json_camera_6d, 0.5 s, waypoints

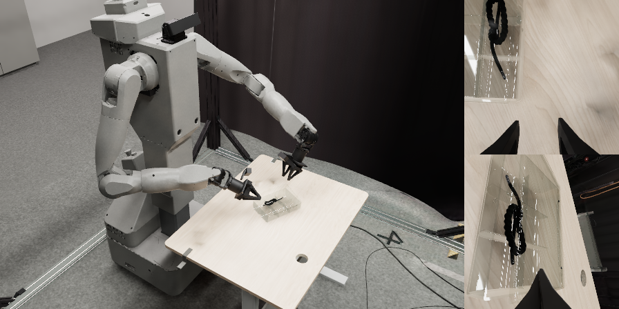R 116 189 1926, 88 45 14, 33 -36 -87, 0. L 255 101 2039, -45 86 25, -53 -48 70, 34. Camera 1323, 0 -83 -56
{"right": {"position": [0.116, 0.189, 1.926], "rotation": [0.341, -0.815, 0.469, 0.327, -0.365, -0.872], "gripper": 0.000}, "left": {"position": [0.255, 0.101, 2.039], "rotation": [-0.722, -0.182, -0.668, -0.530, -0.476, 0.702], "gripper": 0.034}}

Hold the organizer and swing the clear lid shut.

{"right": {"position": [0.112, 0.205, 1.942], "rotation": [0.343, -0.814, 0.469, 0.336, -0.360, -0.870], "gripper": 0.000}, "left": {"position": [0.256, 0.101, 2.039], "rotation": [-0.724, -0.186, -0.664, -0.528, -0.470, 0.707], "gripper": 0.035}}
